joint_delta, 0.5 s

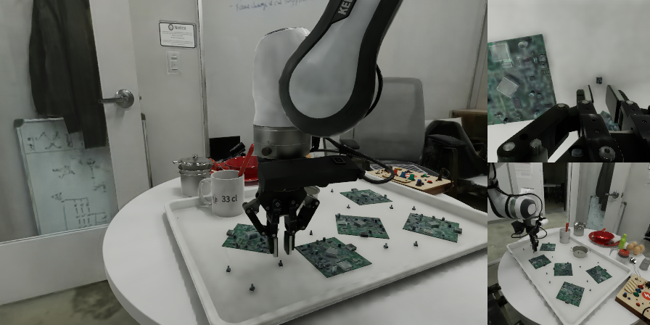R joints 19 30 5 -128 -8 157 48, 486 225 37, -1 -2 -100, 29 96 -2, 18. Camera 129 497 305, 84 -47 -25, -49 -87 -2

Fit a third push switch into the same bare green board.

R499502502500512509494499
